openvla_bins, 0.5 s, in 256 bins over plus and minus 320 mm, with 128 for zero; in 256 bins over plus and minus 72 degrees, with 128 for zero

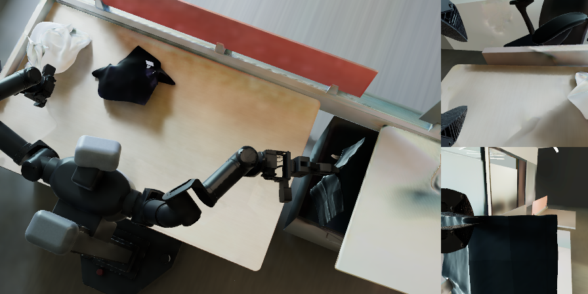R 405 85 1778, 95 12 28, -30 29 91, 9. L -917 -219 2352, -67 14 73, 71 42 57, 92. Camera 2409, 0 -27 -96

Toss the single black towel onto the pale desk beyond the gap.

130 130 126 129 128 128 0 128 128 128 128 128 128 254
